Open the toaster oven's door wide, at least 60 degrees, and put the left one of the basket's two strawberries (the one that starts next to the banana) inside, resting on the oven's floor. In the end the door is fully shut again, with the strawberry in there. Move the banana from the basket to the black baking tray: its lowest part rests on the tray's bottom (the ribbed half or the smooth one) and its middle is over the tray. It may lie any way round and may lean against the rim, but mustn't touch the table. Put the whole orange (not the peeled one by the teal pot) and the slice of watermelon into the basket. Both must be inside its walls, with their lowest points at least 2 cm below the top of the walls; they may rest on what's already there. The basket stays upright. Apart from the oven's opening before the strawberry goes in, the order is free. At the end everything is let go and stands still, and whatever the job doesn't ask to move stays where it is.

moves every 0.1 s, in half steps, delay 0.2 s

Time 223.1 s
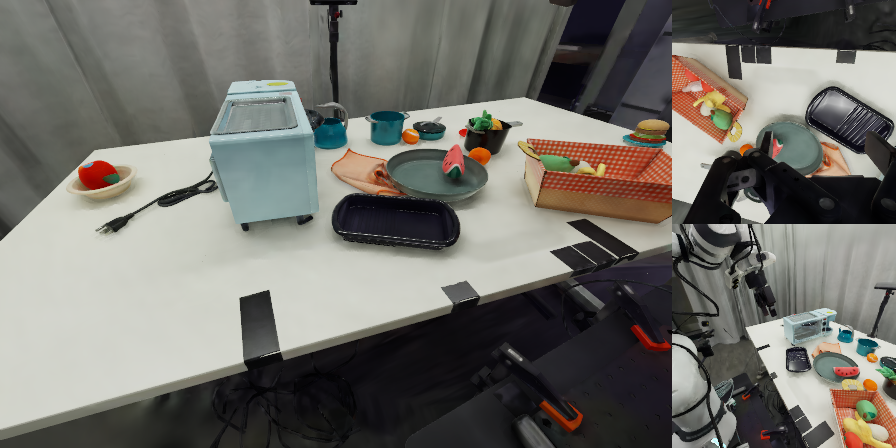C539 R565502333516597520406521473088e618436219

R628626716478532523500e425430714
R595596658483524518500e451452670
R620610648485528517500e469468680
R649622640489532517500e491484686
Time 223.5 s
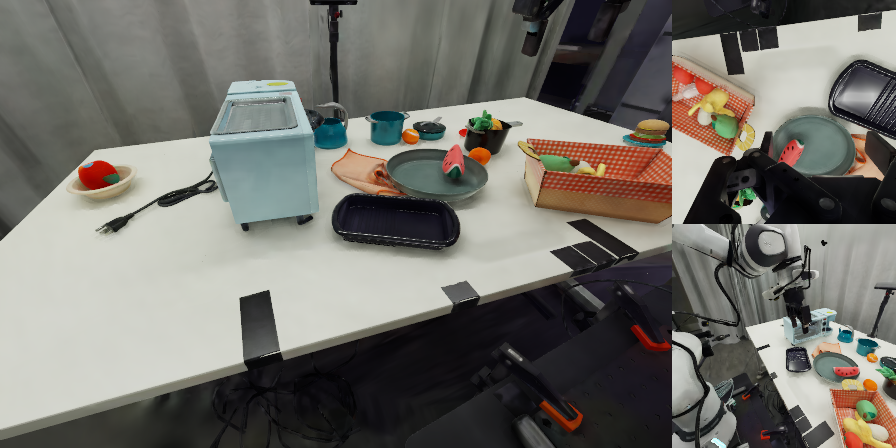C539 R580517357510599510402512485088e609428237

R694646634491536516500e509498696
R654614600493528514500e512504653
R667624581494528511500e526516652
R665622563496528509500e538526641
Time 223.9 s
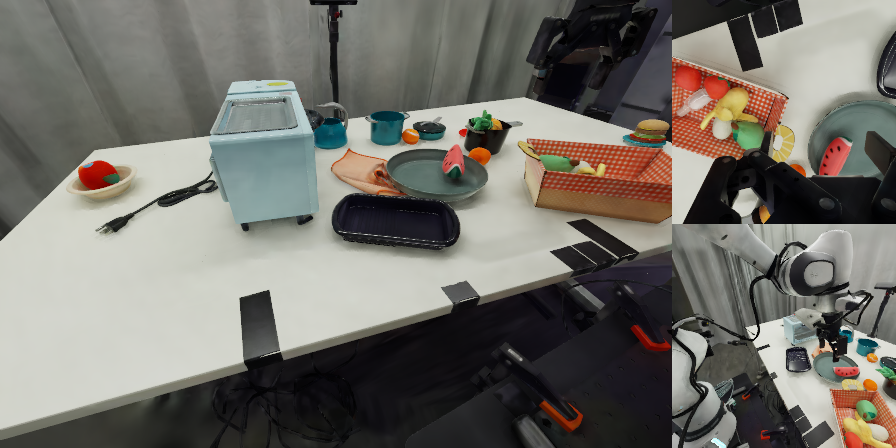C539 R604535375505600504400505501088e607424261

R672622547498528509500e546532629
R660612531499524506500e547534613
R618584524499518504500e538528584
R561546520501510504500e525518550
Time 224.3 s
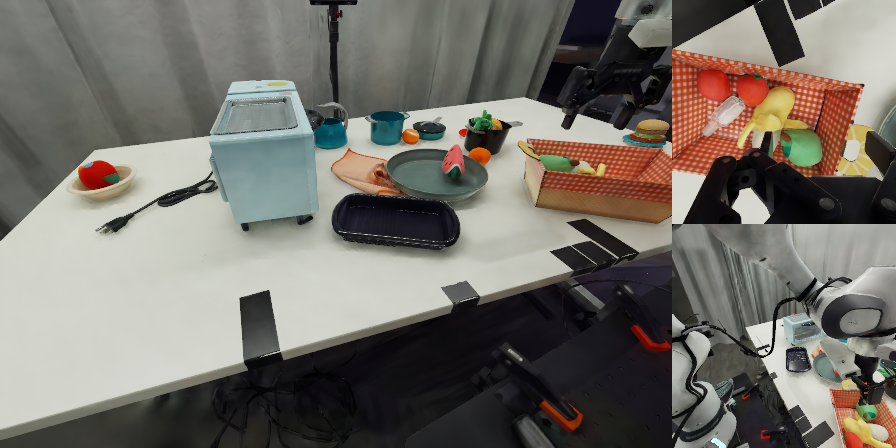C539 R633556382501600500402502518088e612427281

R517516521
R494496522
R491490516
R497490513
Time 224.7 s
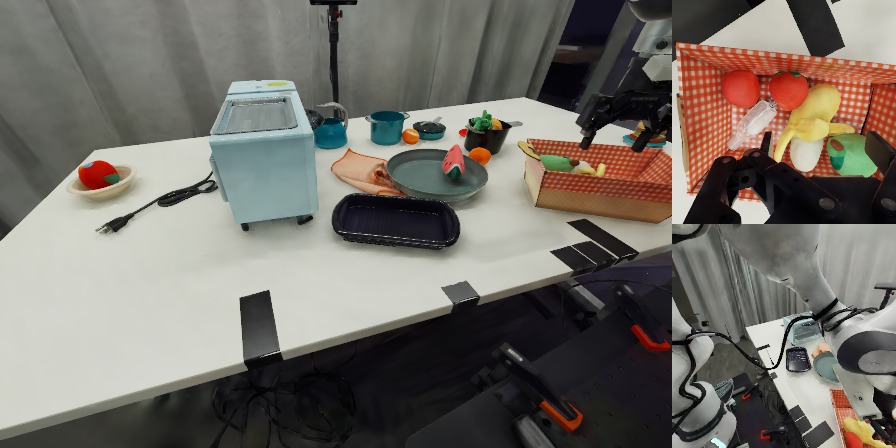C539 R642563383501600498402501522088e616430289

R500492508
R503494505
R503496503
hold
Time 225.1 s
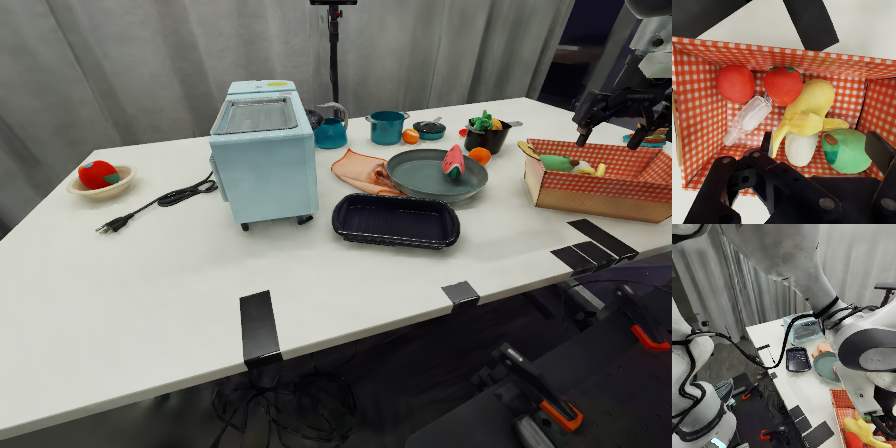C539 R641562384500600499402500522088e616430289

hold
hold
hold
hold
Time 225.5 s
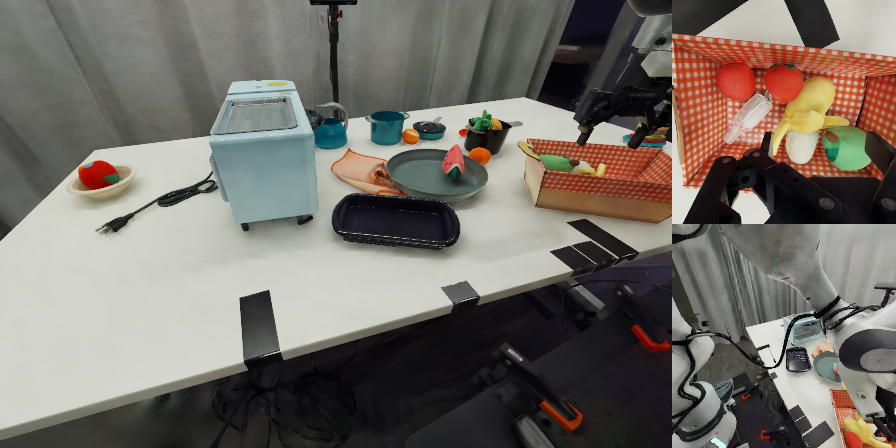C539 R641562385500600500402500522088e616430289

hold
R502526500500500500481
R504554501500502500481
R504580499500502500485
R503600497498502500495
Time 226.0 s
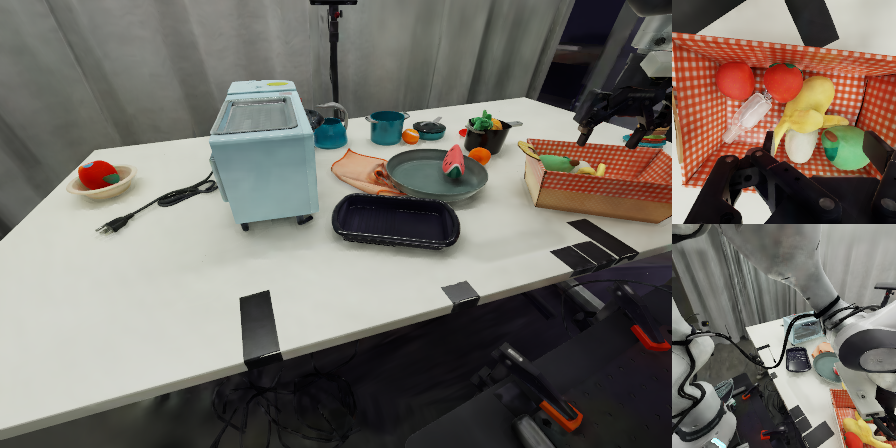C539 R641562385500600500402500522079e616430290

R503604497
R502598498
R502584498
R500572498
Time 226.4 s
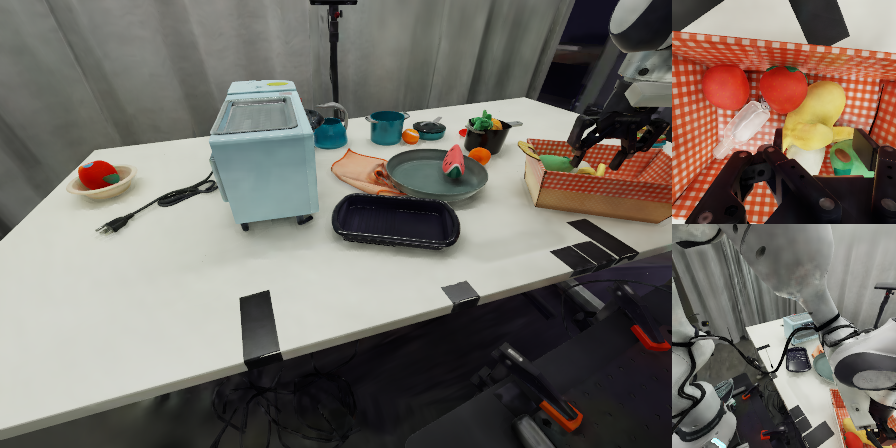C539 R641574385500600500403500523069e618433296

R500552498
R499538496
R500522498
R498514498
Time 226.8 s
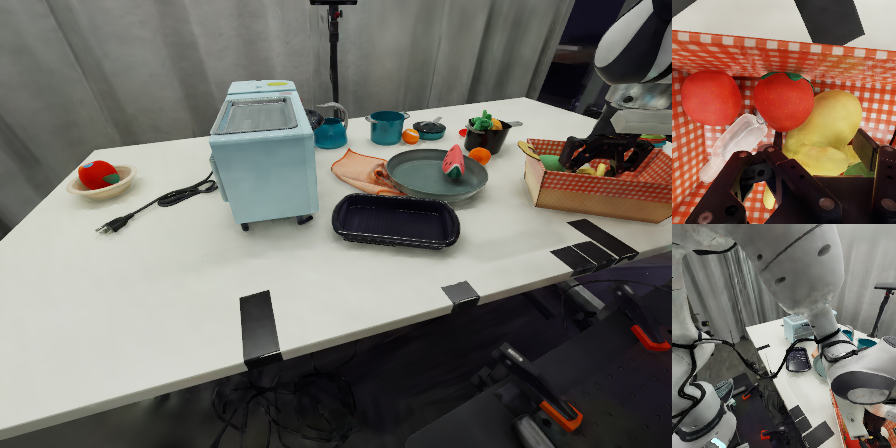C539 R641584384500600500403500523069e619437303

R498508498500500500460
R498508498500500500460
R500508498500500500460
R500508498500500500460
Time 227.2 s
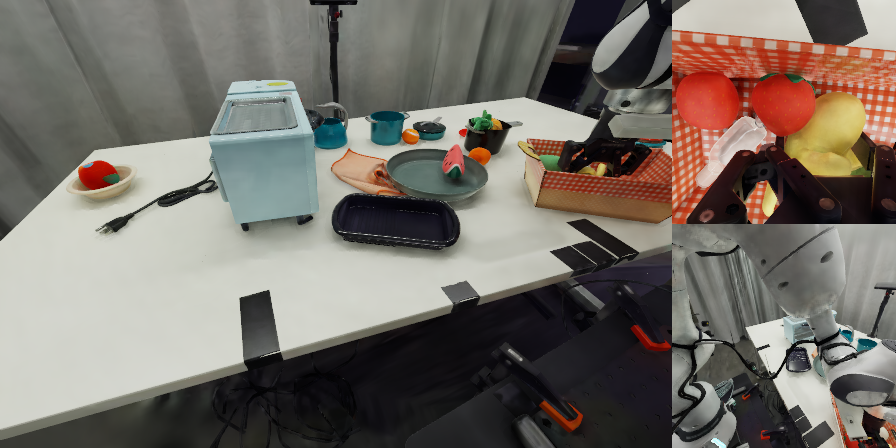C539 R641585384500600500403500523056e620438304

R500508498500500500460
R500508498500500500460
R500508498500500500460
R500506498500500500460
